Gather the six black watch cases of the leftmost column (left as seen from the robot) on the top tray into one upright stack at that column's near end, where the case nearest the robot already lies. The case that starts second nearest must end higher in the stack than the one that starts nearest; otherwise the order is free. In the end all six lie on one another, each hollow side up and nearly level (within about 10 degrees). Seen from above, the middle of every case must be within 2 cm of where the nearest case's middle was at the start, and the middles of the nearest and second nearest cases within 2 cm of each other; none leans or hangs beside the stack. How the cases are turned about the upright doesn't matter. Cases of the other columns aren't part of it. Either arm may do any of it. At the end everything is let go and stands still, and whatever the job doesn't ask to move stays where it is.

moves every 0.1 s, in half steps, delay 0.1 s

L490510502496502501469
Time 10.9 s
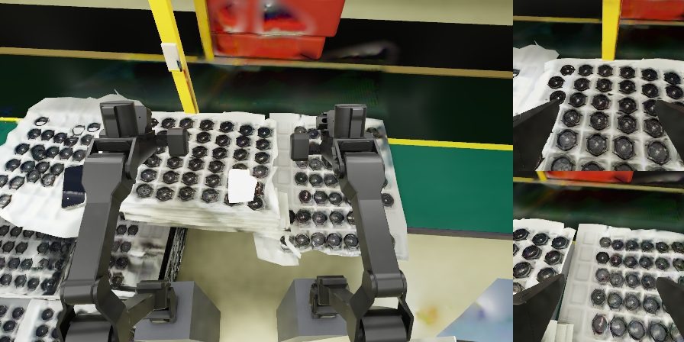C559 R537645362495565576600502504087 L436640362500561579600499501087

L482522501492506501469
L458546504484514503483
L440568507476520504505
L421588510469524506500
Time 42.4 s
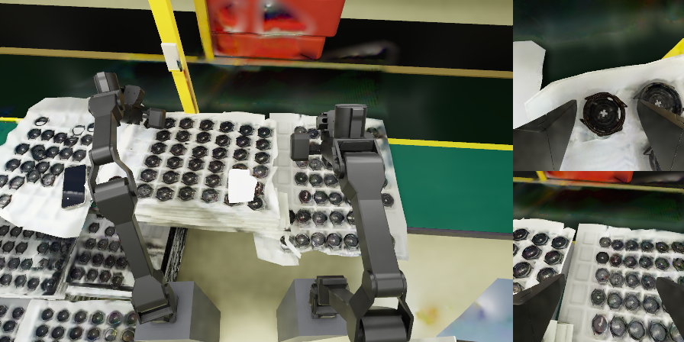C559 R538645362495565576600502504086 L408687416518579559597497475054

L498526500
L500516500
L500510500
L500504502
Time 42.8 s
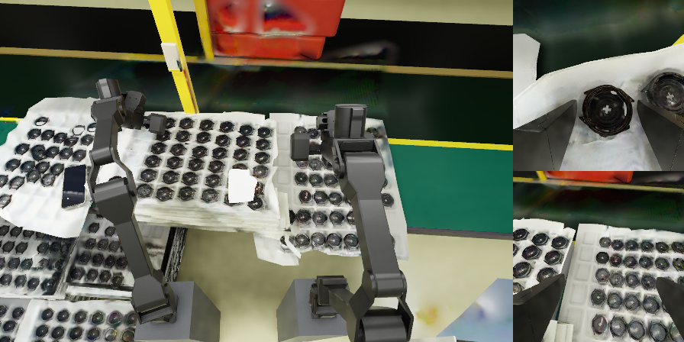C559 R538645362495565576600502504086 L408690416518579559597497474054

hold
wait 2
L500500500500502502495
L498500500500500500495
L500502500500500500490
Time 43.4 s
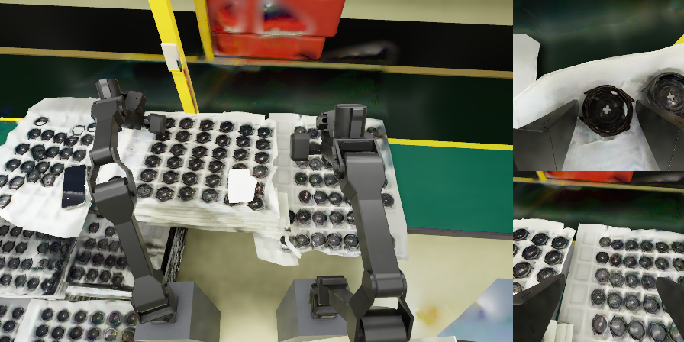C559 R538645362495565576600502504086 L408690416518579559597497474047

L500502500500500500490
L502500500500500500490
L500500500500500500490
L500500500500500500490
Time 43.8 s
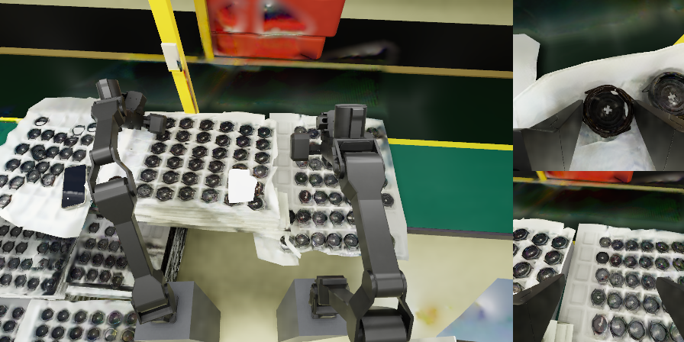C559 R538645362495565576600502504086 L408690416518579559597497474041

L498500500500500500495
L500500500500500500495
L500490500500500500495
L500484500500500500505
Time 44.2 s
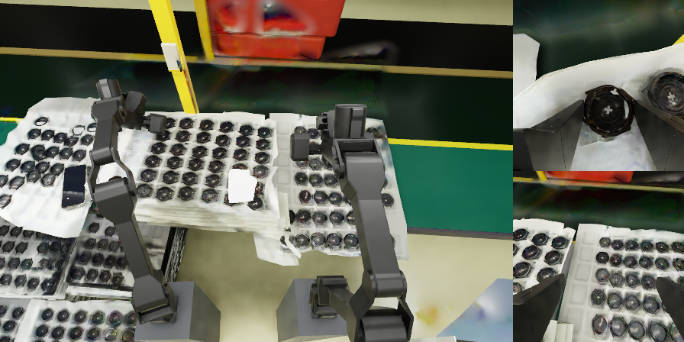C559 R538645362495565576600502504086 L408690416518579559597497474041

L498472488500498500500
L496470476500496500500
L491472449500490500500
L484480426500486500500
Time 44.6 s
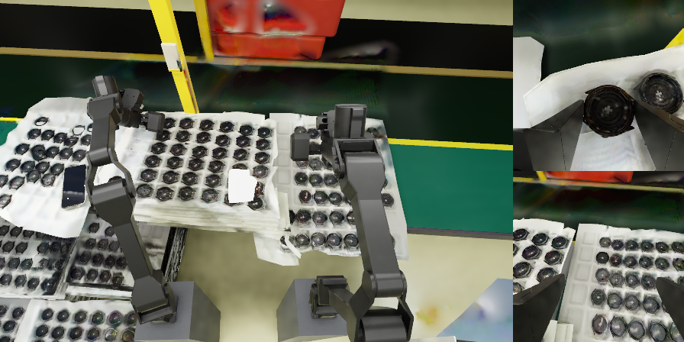C559 R538645362495565576600502504086 L408684411517579559597497477041

L480482402500482500500
L480482390500480502500
L479482386500478500500
L480482388502480500500
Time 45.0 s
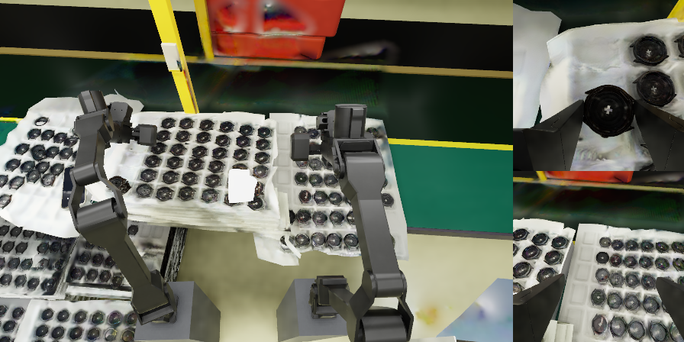C559 R538645362495565576600502504086 L404680391508579561599497490041

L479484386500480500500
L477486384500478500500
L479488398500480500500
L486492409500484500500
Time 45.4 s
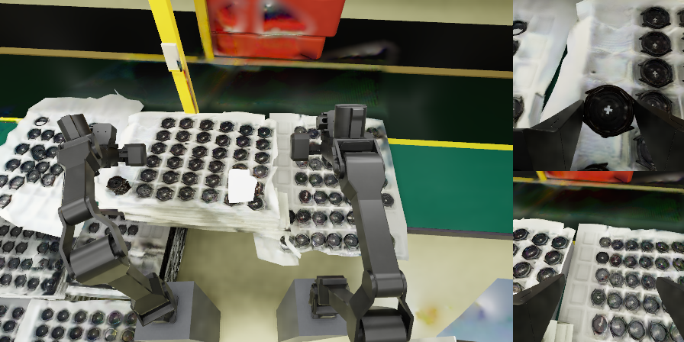C559 R538645362495565576600502504086 L399676366498578562600497506034

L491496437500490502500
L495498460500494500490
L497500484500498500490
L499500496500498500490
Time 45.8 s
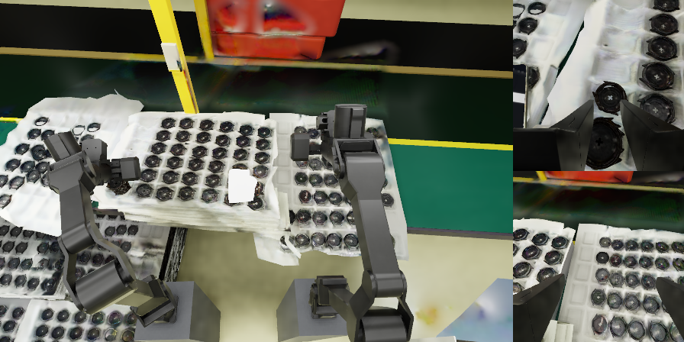C559 R538645362495565576600502504086 L397675359496579562599497511015

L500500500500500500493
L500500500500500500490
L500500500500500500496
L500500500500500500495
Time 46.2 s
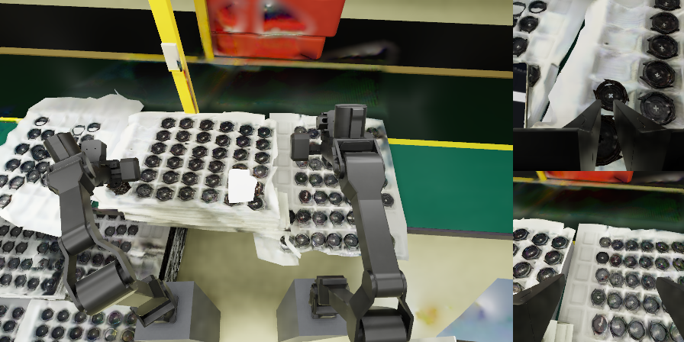C559 R538645362495565576600502504086 L398675359496579562599497510005

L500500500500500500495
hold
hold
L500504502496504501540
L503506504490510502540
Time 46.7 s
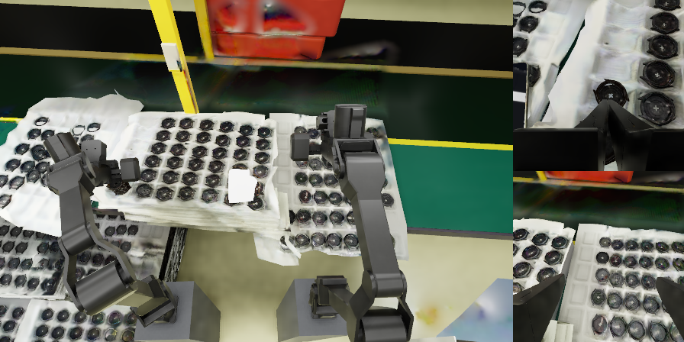C559 R538645362495565576600502504086 L398676359496579561599497510008

L503510508481522506540
L506512513473534509526
L505516517465542510507
L507520517459546511500
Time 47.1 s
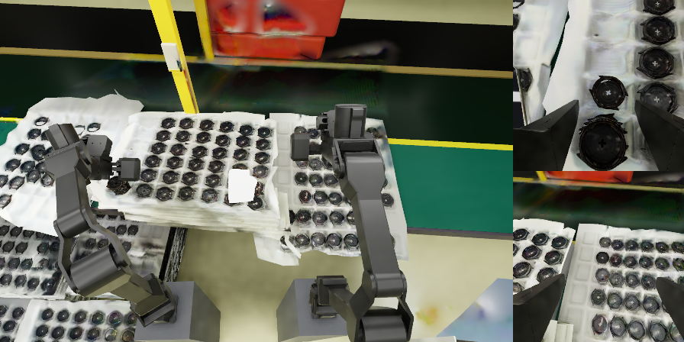C559 R538645362495565576600502504086 L399678362504588547599502489056

L507522517457548512500
L508520519457548512500
L505518517461544511500
L505516515465540508500
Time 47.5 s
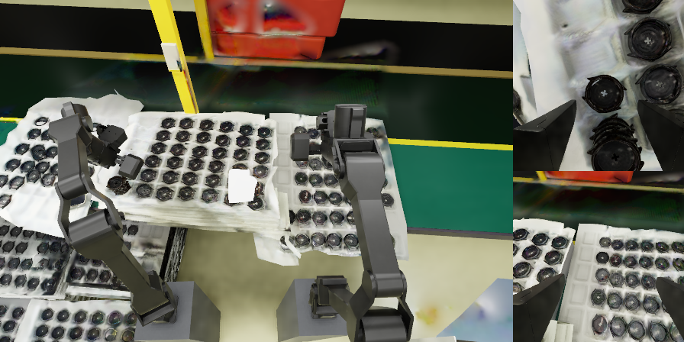C559 R538645362495565576600502504086 L401683365507598517590501456055

L503512508477528506500
L501506506487518504500
L501502504494508501500
hold
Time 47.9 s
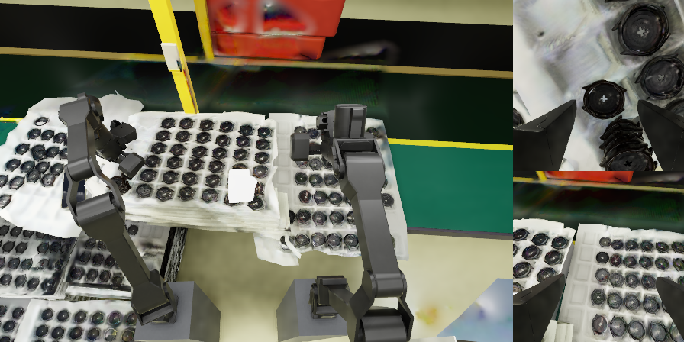C559 R538645362495565576600502504086 L401685366506600504583497444055

hold
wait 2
L496516501500498500500
L494534501500496500500
L496534501
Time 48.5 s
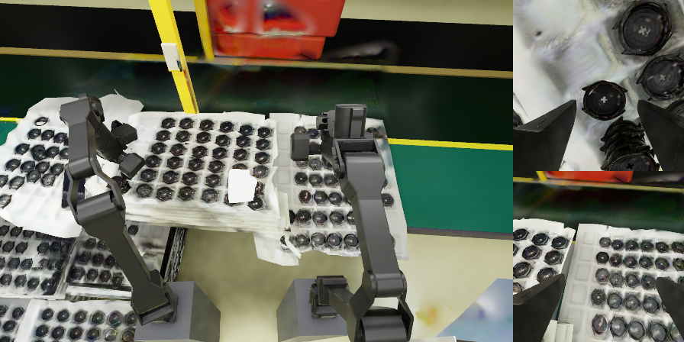C559 R538645362495565576600502504086 L400688366506600504583497444055

L498524500
L500514500
L500510500
L500504498
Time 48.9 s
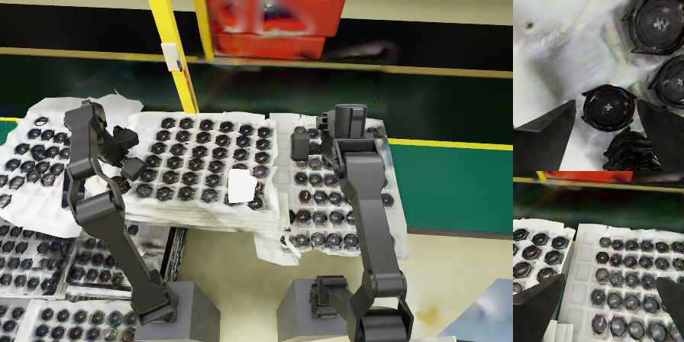C559 R538645362495565576600502504086 L400692366506600504583497445055

hold
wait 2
L502500500500500500495
L500500498500500500495
L500500500500500500490
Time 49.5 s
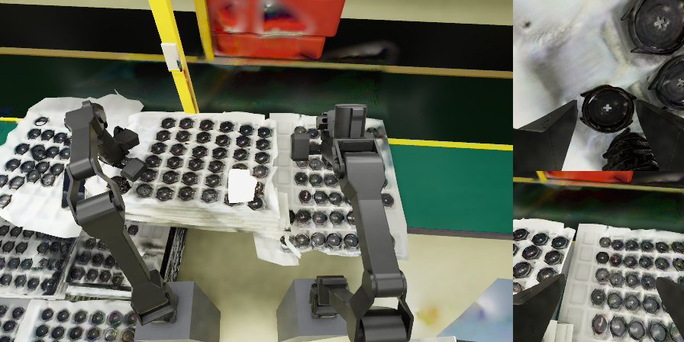C559 R538645362495565576600502504086 L400692366506600504583497445047

L500502500500500500490
L500500500500500500490
L500500500500500500490
L500500500500500500490
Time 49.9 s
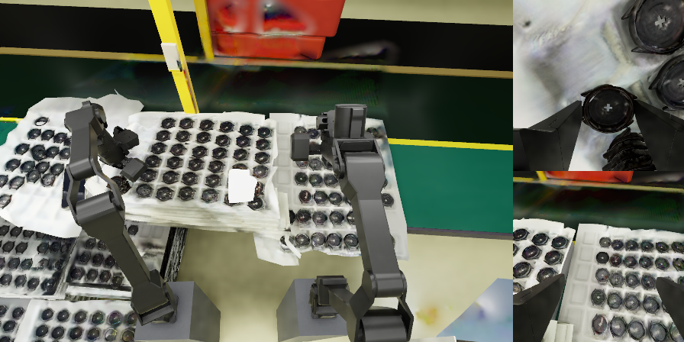C559 R538645362495565576600502504086 L400692366506600504583497445043

L500500500500500500495
L500500500500500500495
L500482500500500500495
L500466500500500500505
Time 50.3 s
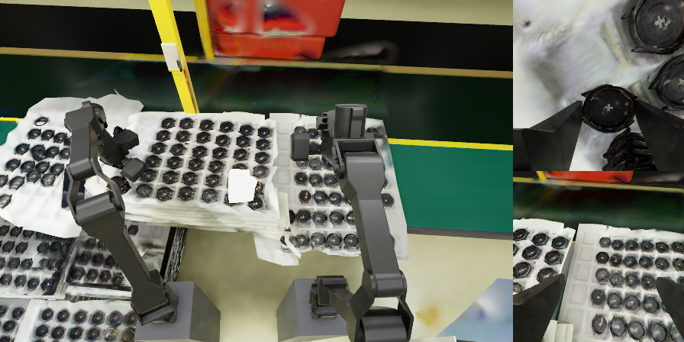C559 R538645362495565576600502504086 L400691367506600505584498445042

L500448502
L500438502
L500446502
L500462500
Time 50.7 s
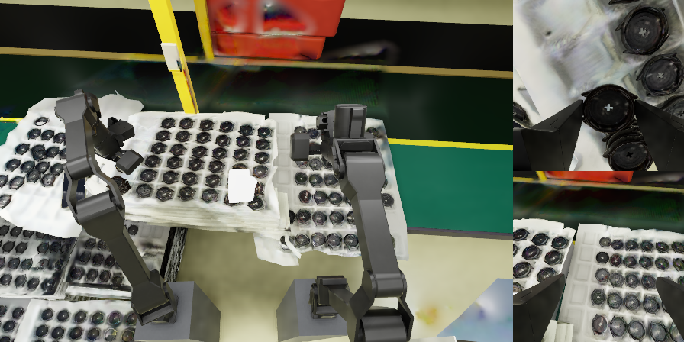C559 R538645362495565576600502504086 L400679366506600505583498445042

L500484500
L498494500
hold
hold
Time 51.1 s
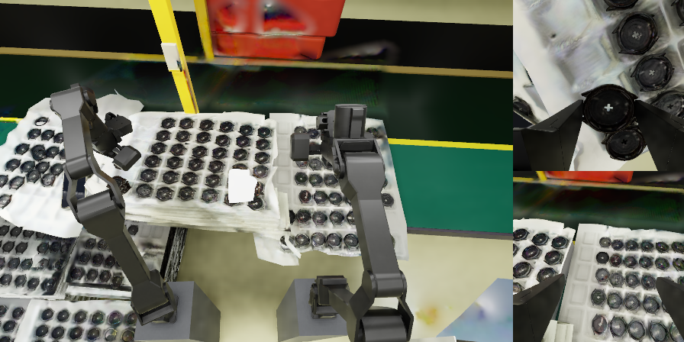C559 R538645362495565576600502504086 L400678367506600505583497445042

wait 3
L499498492
L497500484
L492504465500496500500
L487504450500494500500
L487504441500494500500
